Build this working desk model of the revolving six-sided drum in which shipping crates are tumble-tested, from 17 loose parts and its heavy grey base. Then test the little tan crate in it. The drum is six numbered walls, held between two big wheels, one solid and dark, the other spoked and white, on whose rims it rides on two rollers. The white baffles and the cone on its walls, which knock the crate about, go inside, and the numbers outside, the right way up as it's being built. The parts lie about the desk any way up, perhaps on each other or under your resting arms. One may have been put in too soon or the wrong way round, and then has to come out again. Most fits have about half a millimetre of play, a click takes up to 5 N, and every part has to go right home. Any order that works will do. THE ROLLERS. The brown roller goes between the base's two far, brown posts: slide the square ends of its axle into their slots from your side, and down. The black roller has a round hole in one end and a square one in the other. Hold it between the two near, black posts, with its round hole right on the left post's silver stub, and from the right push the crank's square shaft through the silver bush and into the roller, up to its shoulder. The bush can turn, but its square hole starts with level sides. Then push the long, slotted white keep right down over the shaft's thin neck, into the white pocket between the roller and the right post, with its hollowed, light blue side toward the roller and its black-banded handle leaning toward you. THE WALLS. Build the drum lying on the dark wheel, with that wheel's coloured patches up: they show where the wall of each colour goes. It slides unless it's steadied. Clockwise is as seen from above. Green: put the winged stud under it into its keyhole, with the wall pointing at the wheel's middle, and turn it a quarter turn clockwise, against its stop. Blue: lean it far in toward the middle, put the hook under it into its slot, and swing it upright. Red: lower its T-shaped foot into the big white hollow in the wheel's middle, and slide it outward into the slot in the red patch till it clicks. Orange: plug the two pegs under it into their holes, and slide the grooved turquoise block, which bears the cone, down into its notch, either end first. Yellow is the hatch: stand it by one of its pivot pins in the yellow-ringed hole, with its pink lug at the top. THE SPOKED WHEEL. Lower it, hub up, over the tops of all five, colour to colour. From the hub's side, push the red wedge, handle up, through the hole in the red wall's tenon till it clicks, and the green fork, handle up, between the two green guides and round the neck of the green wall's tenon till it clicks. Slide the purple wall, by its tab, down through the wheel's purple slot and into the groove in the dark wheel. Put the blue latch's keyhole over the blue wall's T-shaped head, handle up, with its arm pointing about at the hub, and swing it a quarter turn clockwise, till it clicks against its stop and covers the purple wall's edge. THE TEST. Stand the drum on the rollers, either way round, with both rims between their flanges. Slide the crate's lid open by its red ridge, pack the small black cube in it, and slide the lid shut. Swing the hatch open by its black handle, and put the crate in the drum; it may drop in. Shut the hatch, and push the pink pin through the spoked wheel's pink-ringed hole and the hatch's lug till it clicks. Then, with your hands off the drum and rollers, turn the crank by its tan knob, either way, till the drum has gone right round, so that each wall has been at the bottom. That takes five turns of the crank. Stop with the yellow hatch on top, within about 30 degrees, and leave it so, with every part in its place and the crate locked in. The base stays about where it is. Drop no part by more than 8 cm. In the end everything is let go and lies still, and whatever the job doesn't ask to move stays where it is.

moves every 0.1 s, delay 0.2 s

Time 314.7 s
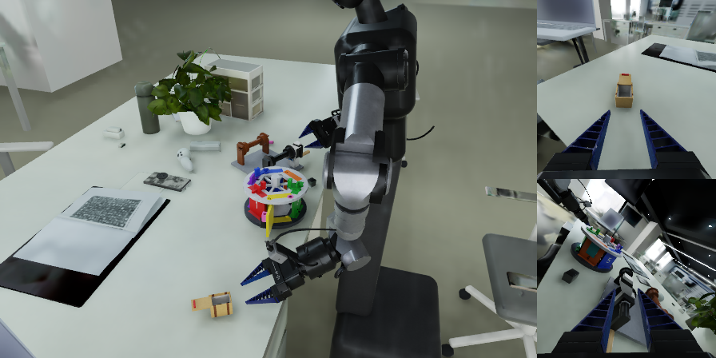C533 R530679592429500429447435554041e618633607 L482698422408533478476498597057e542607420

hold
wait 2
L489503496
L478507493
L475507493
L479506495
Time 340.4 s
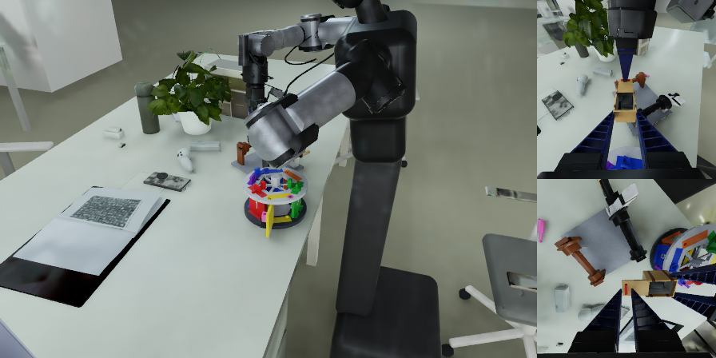C533 R486661580504599485529485405019e538588633 L491661561474545586596500529040e501597443

R500500501500500500493
hold
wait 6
R501499496
R502498492
R502498489
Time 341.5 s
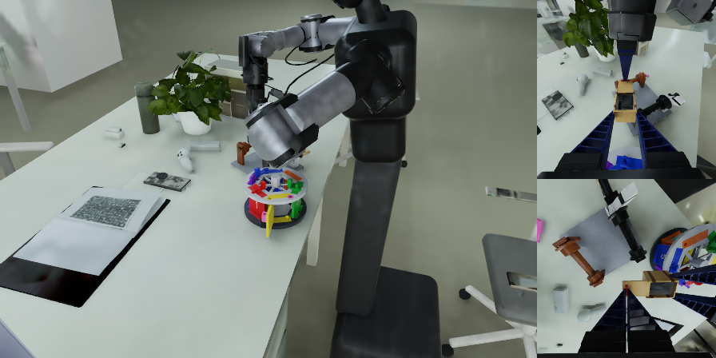C533 R486661580504599485528484405004e538589633 L491661561474545586596500529040e501597443

R502498489
R502499489
R502499490
R502499491
R502499492
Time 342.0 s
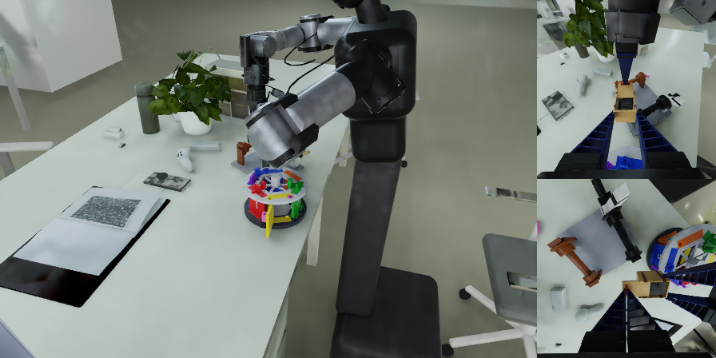C533 R487661576504599485528484405004e537589632 L491661561474544586596500529040e501597443

R502499492
R502499492
R502500493
R501500494
R501500494
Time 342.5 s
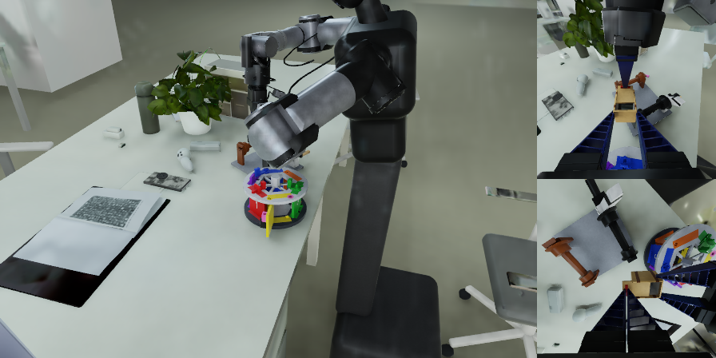C533 R488660573504599485528484405004e537589631 L491661561474544586596500529040e501597443

R501499493
R502499493
R502500494
R501500494
R501500493
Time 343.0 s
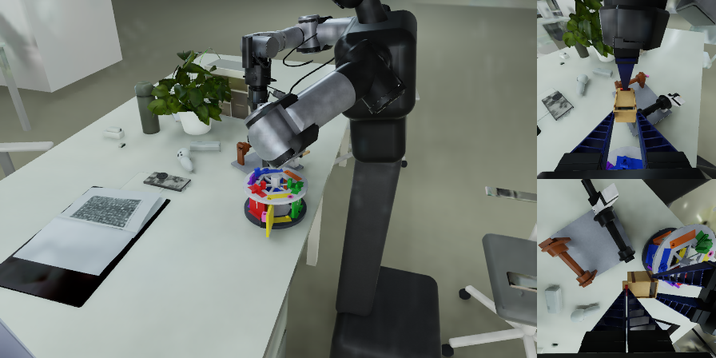C533 R488660572504599485528484405004e536589630 L491661561474545586596500529040e501597443

R501499493
R502499494
R502499494
R501500495
R500500496
